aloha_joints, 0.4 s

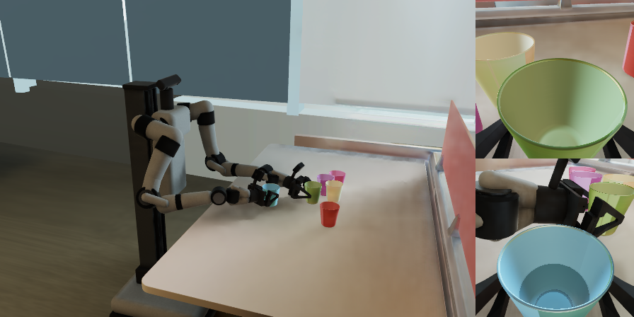R joints 12 36 -6 -127 20 17 -38, 527 -59 54, 55 82 -18, 83 -56 1, 73. L joints -4 -4 -15 -93 -1 18 -1, 696 22 43, 94 -29 -18, -29 -96 0, 73. Torso joints 492. Base. Camera 890 -1691 821, -28 90 -34, 95 30 0
[-0.068, -0.062, -0.264, -1.617, -0.025, 0.317, -0.025, 0.81, 0.206, 0.621, -0.100, -2.221, 0.353, 0.290, -0.672, 0.81, 0.492, 0.000, 0.000, 0.000]

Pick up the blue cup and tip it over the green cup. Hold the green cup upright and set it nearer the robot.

[-0.073, -0.063, -0.264, -1.617, -0.025, 0.317, -0.025, 0.64, 0.205, 0.621, -0.100, -2.221, 0.352, 0.291, -0.671, 0.71, 0.492, 0.000, 0.000, 0.000]
